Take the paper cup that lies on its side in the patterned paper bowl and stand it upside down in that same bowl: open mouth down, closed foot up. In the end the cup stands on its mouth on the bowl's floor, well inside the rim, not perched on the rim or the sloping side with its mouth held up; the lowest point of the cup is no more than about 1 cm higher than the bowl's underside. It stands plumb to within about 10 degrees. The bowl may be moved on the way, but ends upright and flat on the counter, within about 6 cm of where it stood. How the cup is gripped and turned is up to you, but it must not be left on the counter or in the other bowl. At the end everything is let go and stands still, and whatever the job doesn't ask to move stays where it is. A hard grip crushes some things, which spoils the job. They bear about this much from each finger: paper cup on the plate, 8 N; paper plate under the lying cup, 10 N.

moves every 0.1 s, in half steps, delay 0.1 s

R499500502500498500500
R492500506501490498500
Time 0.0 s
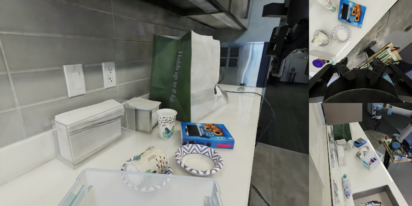C518 R582517344500600498599501517085

R481502513500478497500
R466504521501464496500
R448508529501448493500
R430512535501434493500
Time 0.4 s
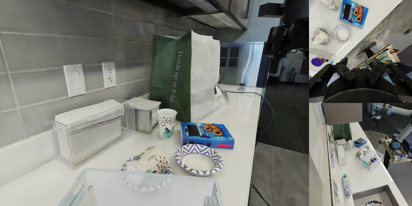C518 R580517346501600499597500524085

R412518541502420491500
R394524543502406489500
R376532543500396487500
R360542540502386486500
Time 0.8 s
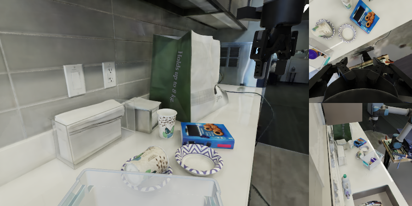C518 R571518351504600500585496553085

R342552533500380484500
R329562524500374482500
R317572514500370482500
R308582499499368480500
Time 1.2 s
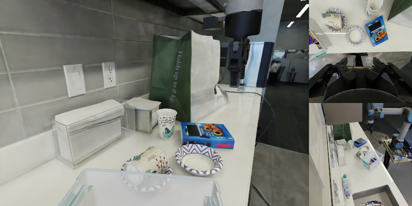C518 R553524355510599504549492587085

R303592486500368479500
R302600472498368477500
R304606458498372477500
R312610446497376476500
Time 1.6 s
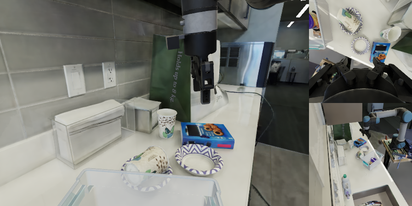C518 R530534355514598511496490599085

R324612435498384477500
R337610428498392477500
R353606426500402479500
R371598426499412480500
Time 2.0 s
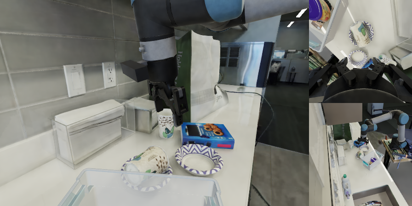C518 R508547348516597517449493586085

R391586433499426483500
R415570443499440486500
R440552456499456489500
R462536470501472493500
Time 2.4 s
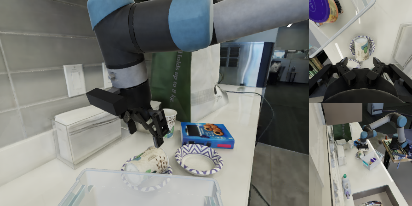C518 R494557340517596522424498565085

R479522482500484494500
R489514488500492497500
R495508493
R498506496
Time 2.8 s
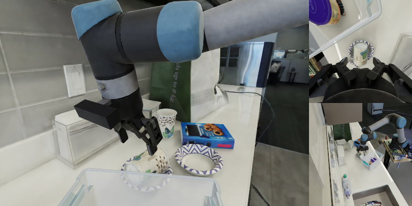C518 R491560338517596524418500558085

R500504497
R500504497
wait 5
R500534506
R503594515500504500500
R506626521500506500500
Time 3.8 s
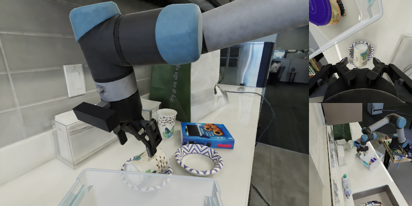C518 R491562337517596524418500557085

R507612519500506500500
R508580515
R506546511
R505524507
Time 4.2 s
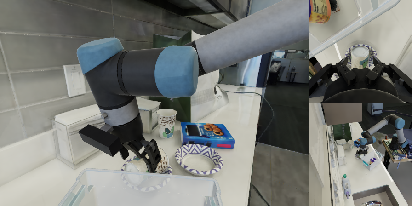C518 R491574339517596524419500558085

R505512507
R503506505
R505504504
R503502503
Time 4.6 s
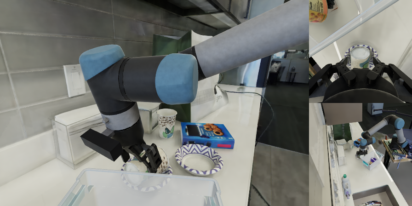C518 R491576339517596524419500559085

hold
hold
hold
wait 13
R498498499500500500483
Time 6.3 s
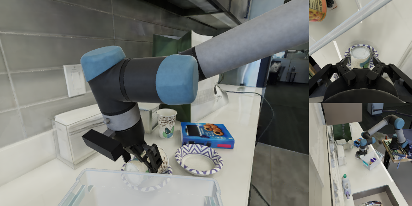C518 R492577340518596523420500559085

R498498499500500500483
R500498500500500500483
hold
R500500500500500500492
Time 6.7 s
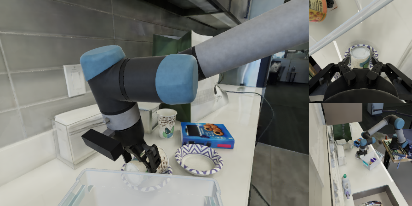C518 R491576340518596523420500559072

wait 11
R502500501
R503502503
R503502503
R503504503
R503504503
R503506503
R503506503
R503506503
R503508503
R503508503
R503508503
R503508503
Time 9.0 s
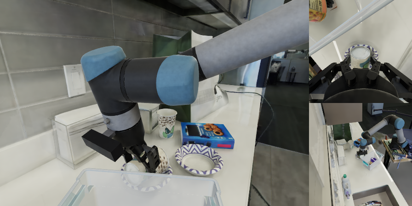C518 R492577340517596524419500559068

R503508503
R502508501
R502508501
R500506500
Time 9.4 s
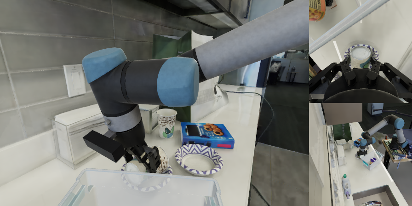C518 R492578340517596523420500559068

R500500500
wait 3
R500488500
R500478500
R499472502493502505500
R497466503488506511500
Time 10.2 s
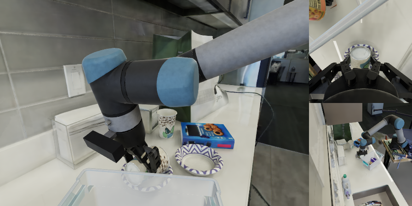C518 R492577340518596523420501559068

R497460503477510520500
R498456506469514526500
R498458506463518534500
R499460507460518537500
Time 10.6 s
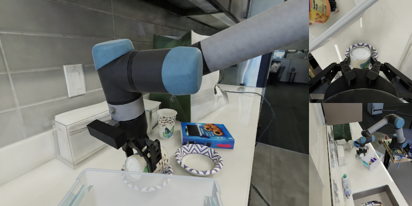C518 R492574340513598515422501562068

R498464509458520540500
R498466509458520540500
R499468510458520543500
R501470508459520544500
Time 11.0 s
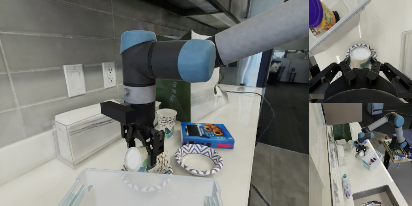C518 R492571341498600496427501568068

R501474508459520544500
R501476508461520545500
R502482510462520547500
R502484510462520547500
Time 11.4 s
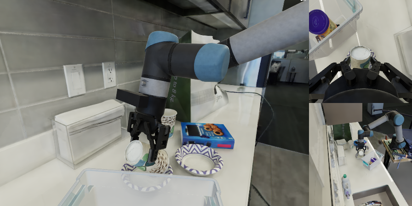C518 R492568342479596480433501574068

R504488511464520548500
R504492511464520548500
R504494511467520548500
R505496510469518545500
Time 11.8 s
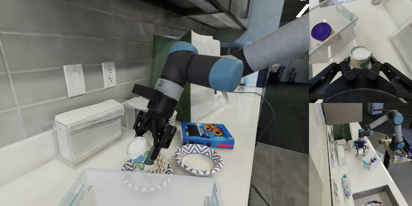C518 R493568344459586468440501580068

R503496508476516537500
R505498507478514534500
R503500505482512530500
R503502505484512528500
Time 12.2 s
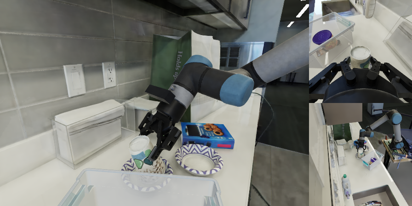C518 R493568345444574463445501584068

R503504503486510525500
R503502503489508519500
R503504503490506518500
R502504501490506515500
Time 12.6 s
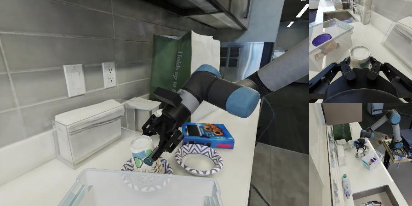C518 R493568345435565461449500586068

R502504501491506513500
R502504501493506515500
R502504501493506515500
R503506503493506515500
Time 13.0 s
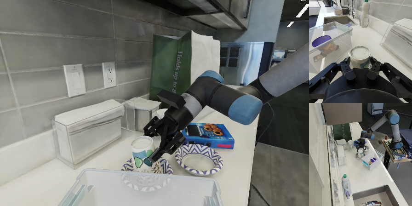C518 R494569346430559460451500587068

R503506503493506515500
R503506503493506515500
R502506501493506515500
R502506501491506513500
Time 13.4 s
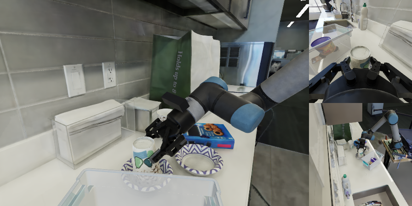C518 R494570346426554460453500588068

R502504501492506512500
R502502501495504509500
R502502501498502506500
hold
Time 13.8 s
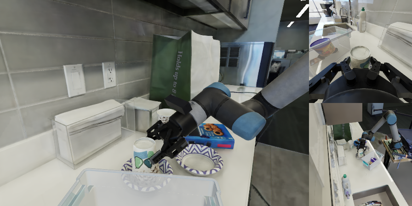C518 R494570346422549461455500589068

hold
hold
hold
hold
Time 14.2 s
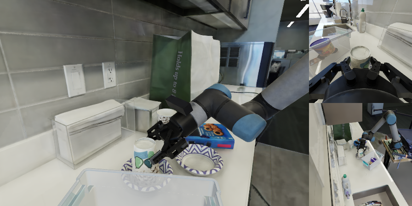C518 R494571346421548461455500589068

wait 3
R498502499
R498504499
R498506499
R498506499
R500508500
R500508500
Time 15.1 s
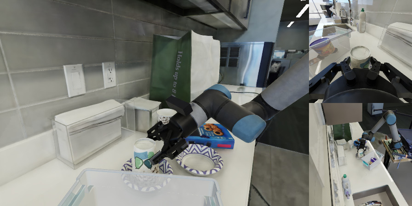C518 R494571346421548461455500589068

R498508499
R498508499
R498508499
R498508499
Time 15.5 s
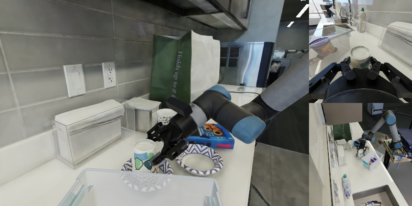C518 R494572346421548461455500589068

R500508497
R500508497
R500508497
R500508497
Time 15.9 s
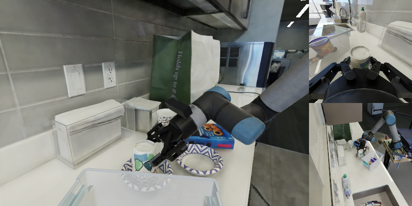C518 R494573346421548461455500589068

R500508497
R500500500
hold
hold
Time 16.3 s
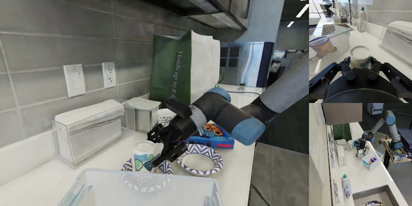C518 R494573346421548461455500589068

R500496500
R500494500
R499490502
R499490502
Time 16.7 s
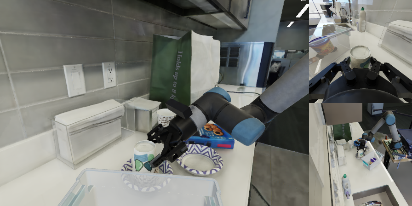C518 R494573346422548460455500589068

R499492502
R499492502502500501517
R499492502502500501517
R499492502502500501517
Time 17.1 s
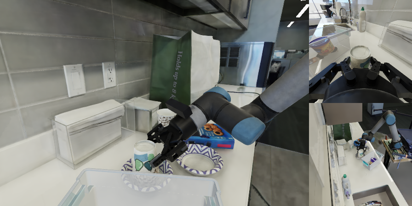C518 R494573346422548460455501589068

R499494502502500501517
R502486504502500501508
R505480504
R515448507
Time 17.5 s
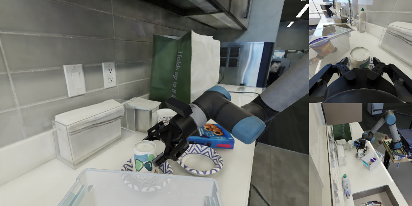C518 R494572346421548461455500589085

R524418512
R532390515
R538372517
R531398513
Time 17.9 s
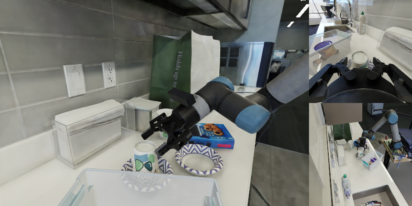C518 R496563348421548461455499589085

R523428510
R513460506
R507480504
R504492501
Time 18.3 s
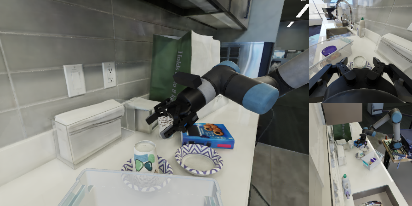C518 R499553349421548461455499589085

hold
hold
hold
hold
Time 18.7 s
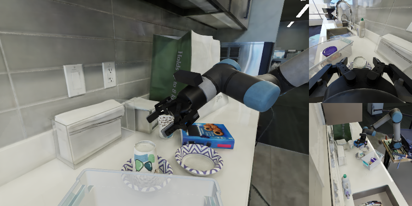C518 R500552349421548461455499589085

hold
hold
hold
hold
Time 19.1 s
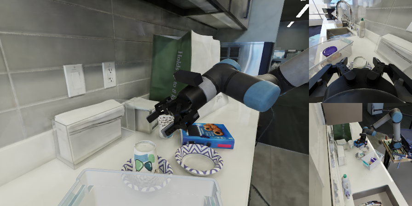C518 R500552349421547461455499589085

hold
hold
hold
hold
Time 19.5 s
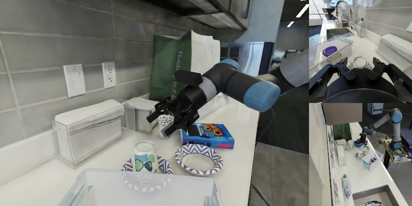C518 R500552349421547461455499589085

hold
hold
hold
hold
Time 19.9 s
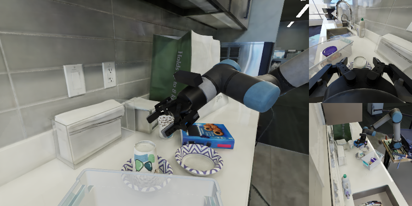C518 R500552349421547461455499589085

done
